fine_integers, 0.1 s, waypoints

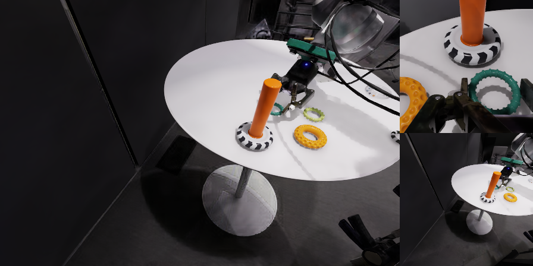R 631 104 45, -23 80 -56, 96 27 -2, 65. Camera 294 519 431, 62 -29 -73, -42 -91 0
63088,10440,4521,-13713,-17869,-7132,6536

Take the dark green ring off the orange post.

63255,10216,2860,-13700,-18156,-7170,2557
